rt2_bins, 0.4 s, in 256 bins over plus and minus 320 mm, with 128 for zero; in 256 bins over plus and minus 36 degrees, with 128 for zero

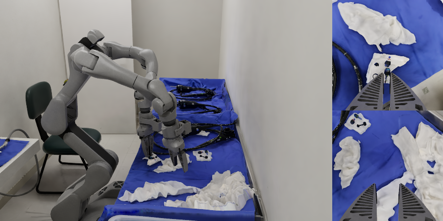R 527 -480 116, 19 19 -96, 69 -72 0, 60. L 343 -230 35, 6 -9 -99, -49 -87 5, 17. Camera 577 -1711 835, -9 94 -34, 100 9 0

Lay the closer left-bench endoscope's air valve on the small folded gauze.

0 128 128 128 128 128 128 124 129 128 128 129 128 127 194
